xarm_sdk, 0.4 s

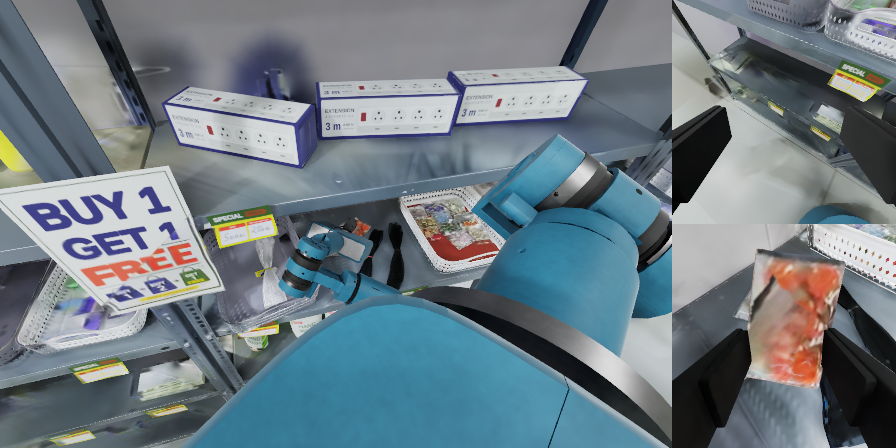R 391 -506 120, 24 -70 -67, -97 -24 -9, 45. L 487 300 117, 78 0 -62, 0 -100 0, 72. Base. Head -49 46. Camera 40 -44 772, 46 -52 -72, -75 -66 0
right.set_servo_cartesian([391.1, -506.0, 120.3, -172.7, -47.4, -81.2])
right.set_gripper_position(528)
left.set_servo_cartesian([486.7, 300.0, 117.2, -179.8, -51.5, -0.4])
left.set_gripper_position(850)
base.move(0.0, 0.0, 0.0)
head.move(-49.0, 45.7)

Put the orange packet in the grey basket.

right.set_servo_cartesian([397.1, -486.1, 124.3, -173.4, -47.5, -74.1])
right.set_gripper_position(262)
left.set_servo_cartesian([486.8, 300.0, 116.9, -180.0, -51.6, -0.2])
head.move(-48.8, 45.7)
